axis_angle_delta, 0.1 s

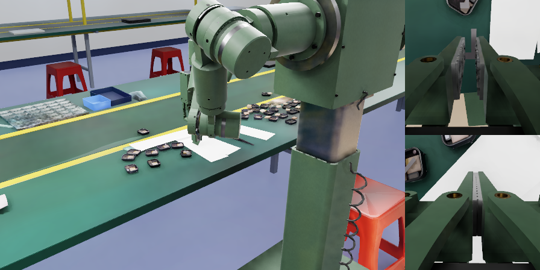R 450 107 20, 8 46 -88, 66 -69 -30, 0. L 357 184 90, -1 0 -100, -8 -100 0, 10. Camera -527 918 584, 70 -60 -39, -65 -76 0

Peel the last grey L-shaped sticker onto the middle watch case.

right position: 0.0 0.0 0.0; rotation: -0.95 -0.16 -0.26 0.1
left position: 1.7 3.3 2.3; rotation: -0.01 -0.86 0.50 0.3; gripper: 0.7
